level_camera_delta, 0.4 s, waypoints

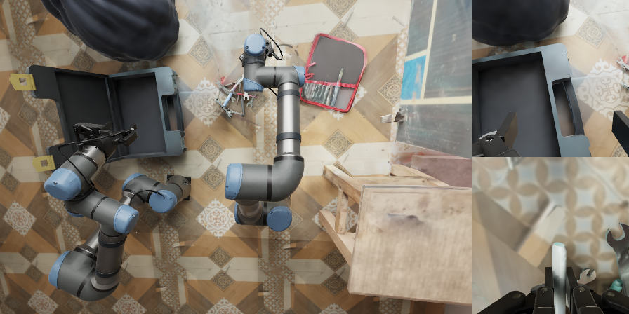R -64 1138 195, -11 99 -11, 70 0 -71, 13. L -497 756 -43, 3 87 48, 100 1 -8, 88. Camera 1175, -11 97 -20, 99 12 0

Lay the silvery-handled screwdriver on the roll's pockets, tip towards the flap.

R501484501501500500487
